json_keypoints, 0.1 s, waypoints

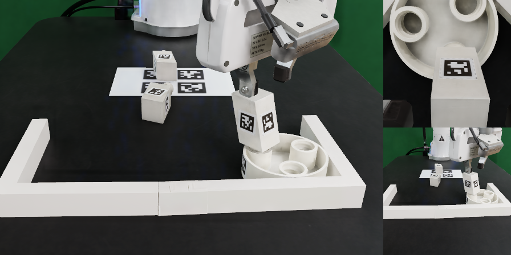R 587 63 119, 0 0 -100, 64 -77 0, 47. Camera 1060 -76 312, -88 10 -47, 11 99 2
{"arm": {"points": [587.7, 63.2, 239.3, 565.9, 88.5, 119.4, 608.6, 37.5, 119.3]}}

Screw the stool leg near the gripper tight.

{"arm": {"points": [587.7, 63.5, 234.4, 565.9, 89.0, 114.3, 609.6, 37.3, 114.4]}}
